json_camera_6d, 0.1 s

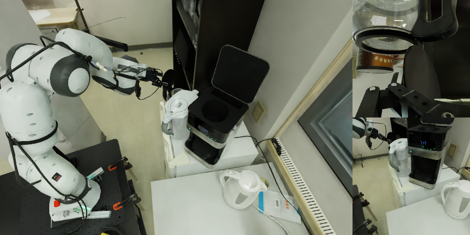R -68 -226 1091, 78 10 61, -35 -75 57, 88. Camera 943, 0 -61 -80
{"arm": {"position": [-0.068, -0.226, 1.091], "rotation": [-0.512, 0.659, 0.551, -0.349, -0.746, 0.567], "gripper": 0.088}}

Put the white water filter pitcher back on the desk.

{"arm": {"position": [-0.071, -0.225, 1.084], "rotation": [-0.514, 0.663, 0.544, -0.357, -0.742, 0.567], "gripper": 0.088}}
